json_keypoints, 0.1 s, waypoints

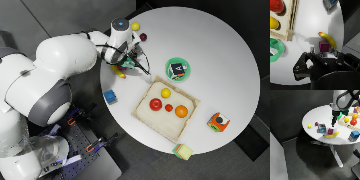R 583 152 119, 1 3 -100, -62 78 2, 78. Camera 340 -255 1063, 18 24 -95, 78 -63 -1
{"arm": {"points": [581.9, 147.8, 239.3, 613.2, 113.6, 118.4, 552.4, 189.9, 120.5]}}

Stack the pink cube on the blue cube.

{"arm": {"points": [587.8, 170.9, 226.0, 619.1, 132.7, 106.2, 557.6, 208.8, 105.9]}}
